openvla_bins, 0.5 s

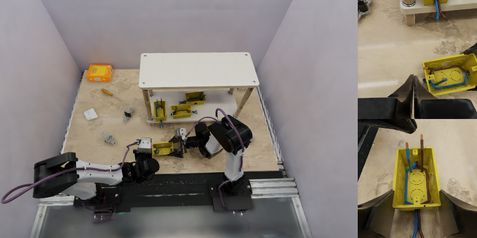R -48 148 1004, -98 15 10, -8 -86 51, 61. L -151 145 959, 5 -64 77, 100 6 -2, 0. Camera 983, 3 -50 -87

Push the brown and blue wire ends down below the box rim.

128 128 128 128 128 128 60 129 131 137 135 115 122 0
